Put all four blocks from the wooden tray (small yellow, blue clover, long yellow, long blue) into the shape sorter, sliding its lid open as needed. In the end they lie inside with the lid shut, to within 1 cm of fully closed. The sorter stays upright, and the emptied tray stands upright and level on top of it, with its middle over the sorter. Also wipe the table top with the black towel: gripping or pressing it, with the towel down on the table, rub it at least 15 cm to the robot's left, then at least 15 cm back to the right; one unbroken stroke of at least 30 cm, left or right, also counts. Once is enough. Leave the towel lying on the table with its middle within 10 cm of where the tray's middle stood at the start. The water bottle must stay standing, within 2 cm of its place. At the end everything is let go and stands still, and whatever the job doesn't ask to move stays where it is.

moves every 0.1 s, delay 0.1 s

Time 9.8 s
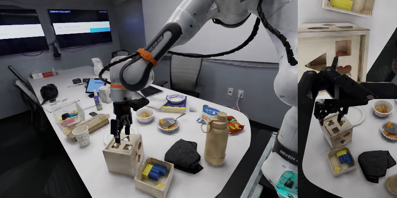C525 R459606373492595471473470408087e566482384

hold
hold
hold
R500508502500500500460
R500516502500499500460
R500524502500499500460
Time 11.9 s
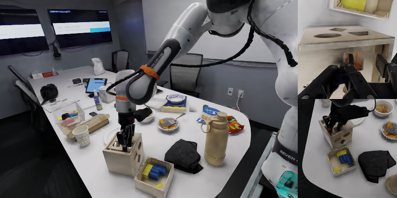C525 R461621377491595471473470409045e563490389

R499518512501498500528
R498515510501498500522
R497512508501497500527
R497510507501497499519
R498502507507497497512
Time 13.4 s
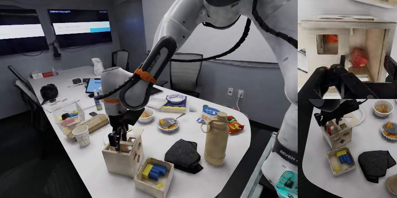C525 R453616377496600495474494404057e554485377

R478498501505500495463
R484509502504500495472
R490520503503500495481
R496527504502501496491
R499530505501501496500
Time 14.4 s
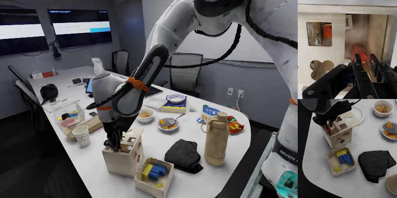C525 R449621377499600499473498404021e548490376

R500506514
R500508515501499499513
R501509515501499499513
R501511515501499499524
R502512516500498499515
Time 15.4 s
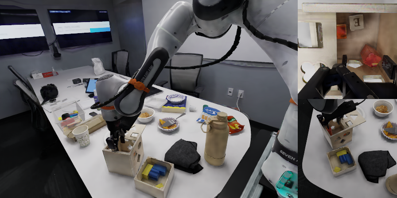C525 R451625384499600499471499404067e548492378

R498507507501497499520
R499506508501497499512
R498505508500497499500
R499504508
R500504509
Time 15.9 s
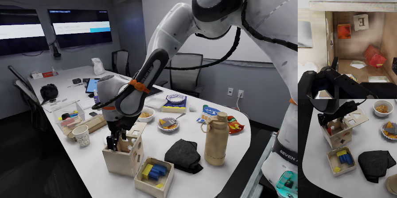C525 R451625385499600500472500404087e548492378

R501494508
R501484507
R501471506
R503460504
R507466502500499497500
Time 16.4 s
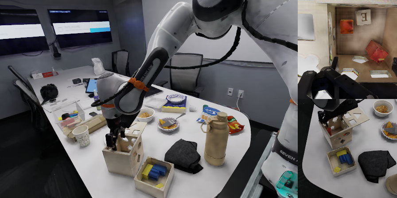C525 R449621388497600501472500404087e549491378

R509476499499499496500
R511488496499499496500
R512495494498499496500
R512498494498499496500
R512498494498499496500
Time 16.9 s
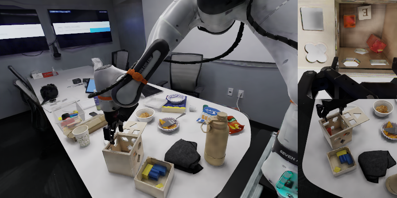C525 R448616389497600501472501404087e551488377

R510497496498499497500
R507496498
R504496500
R502498500
hold
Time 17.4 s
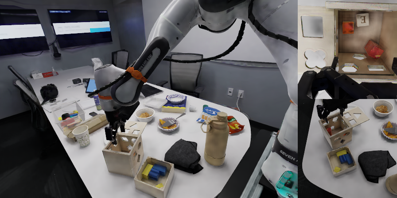C525 R451614388500600500473500404087e551487377

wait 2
R498501500
R498501501
R498501501
R498501500
R498501500
R498501500
R498501500
R498501500
R498501500
R498501500
R498501500
R498501500
R506493495500493500500
R514485489500485499500
R527486482501479498474
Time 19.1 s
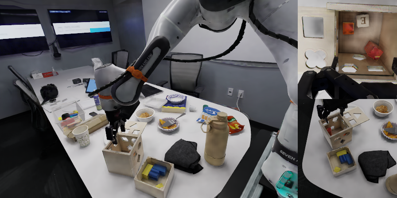C525 R451614386500600499478499402087e553485376

R541489478502476496474
R541493483503481496476
R545495483504480496486
R546496483505478497495
R539496487505481499500
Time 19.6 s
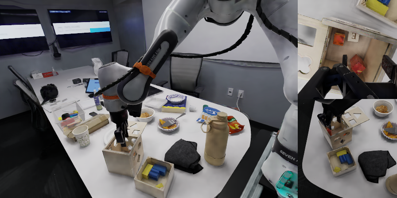C525 R462613378504600498503498400061e558480375

R541497485505480499500
R542498484505478500500
R536498487504481500500
R537503486504480500500
R538507485504478500500
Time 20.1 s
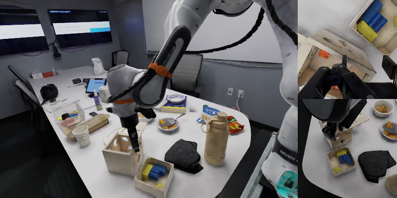C525 R475614371507600499526498403061e562475373

R534510486504474501500
R529512487503472503500
R523513490502471504500
R519514492501471504500
R515516494500471504500
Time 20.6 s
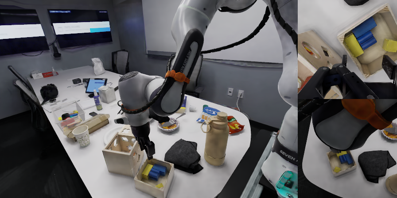C525 R485620365506600502556498417061e565474373

R512519494499471504500
R508521494498473504500
R505522495498475504500
R502520496498479504500
R500514498499485504500
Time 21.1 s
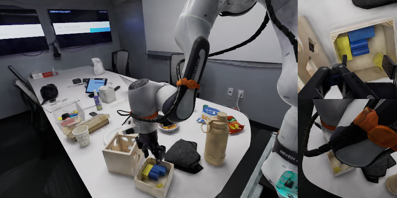C525 R490627362504600502579498439061e565476376

R498511498499488504500
R498509499499489503500
R498509499500489503500
R498510500500488503500
R498511500500488503500
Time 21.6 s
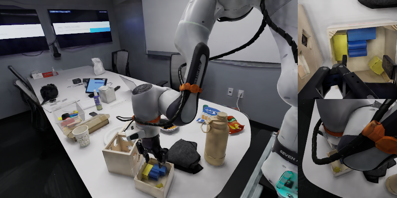C525 R491630361503600500586498449061e564479379

R497510500499490503500
R496508500500493503500
R495505501500495503500
R494503502501497503500
R493501503501497503500
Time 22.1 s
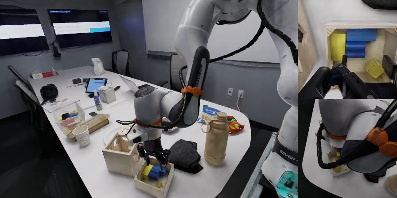C525 R492633360503600499590497456061e563481381

R493501503501498503500
R493501503501498503500
R495501502
R497501501
R498501500
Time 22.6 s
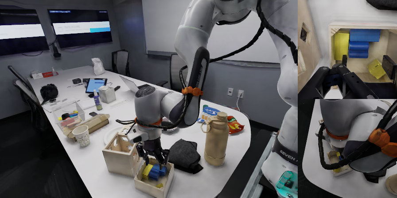C525 R490633361500600500591500458061e563481381

hold
hold
hold
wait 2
R498509501
R497515502
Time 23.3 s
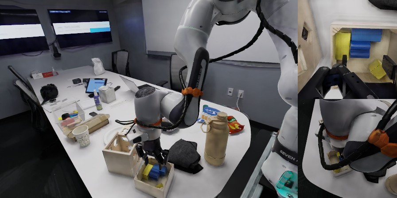C525 R490633361500600500591500458061e562482381

R495520502
R495518500
R496516500
R496514500
R497512500
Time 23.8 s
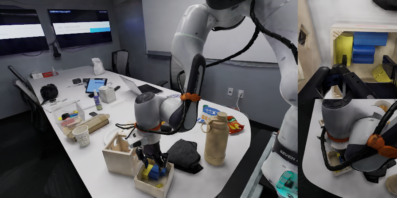C525 R489639362500600500591500458061e559486383

R498511500
R498509500
R500509499
R502508499
R502506498
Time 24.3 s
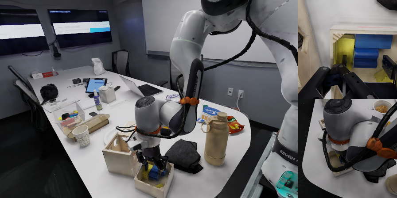C525 R489643362500600500591500458061e558489384

R501504499
hold
hold
hold
hold
hold
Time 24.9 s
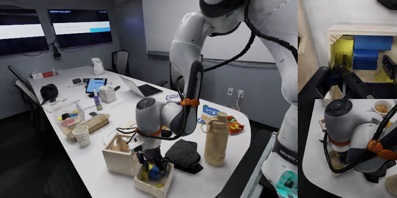C525 R489644362500600500590500457061e557489384

R500500499500500500460
R500500500500500500460
R500500500500500500460
R503501499500500499460
R505501498500500499460
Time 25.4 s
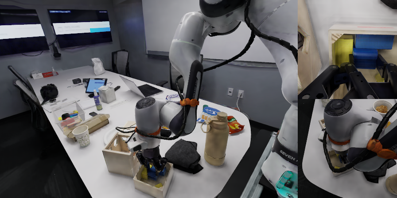C525 R488643362499600500590501457040e557489384

R505501498500500499461
R505501498500500499461
R505501498
R505501498
R505501498
R505501498
R507486492
R509471486
R505450488500503498490
R500431494501507497490
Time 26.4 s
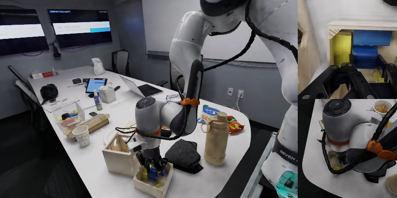C525 R488640358498600498590501456040e559486382

R494420510504511496490
R491417521506512494490
R487421528506514493490
R483427531506514493490
R477442532504514496490
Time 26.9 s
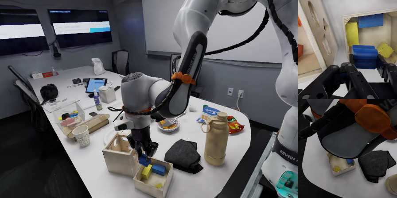C525 R479614363501600502580500440040e566474375

R473456531503514499490
R472468530502514501490
R471479530501516502490
R468487529501517502490
R468492527500517502490
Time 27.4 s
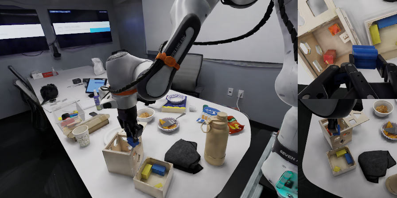C525 R467602375498600508568508427040e567471371

R474496518499513501490
R477498516499511501490
R480499515499509500490
R482499515500508500490
R484499514500507500490
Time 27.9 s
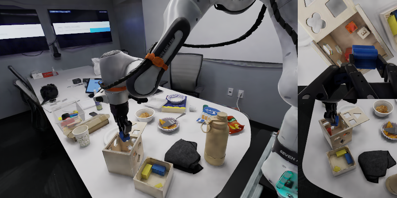C525 R458601381494599509556511418040e563474373

R487499512500506499490
R490499511501505499490
R492499510501504499490
R493499509501504499490
R494498509501504499490
